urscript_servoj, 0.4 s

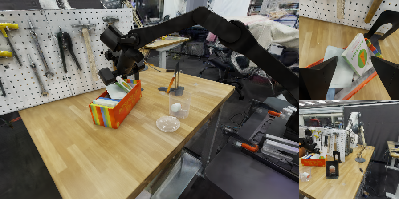R joints 27 145 127 -34 24 17, 589 224 140, 69 -10 -71, -2 -99 12, 68. Camera 39 521 382, 66 -55 -50, -66 -75 -4
servoj([0.4752, 2.5269, 2.2185, -0.5893, 0.4205, 0.3030])
rq_move(53)

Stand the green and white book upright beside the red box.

servoj([0.4586, 2.6127, 2.3061, -0.5782, 0.4105, 0.2875])
rq_move(61)
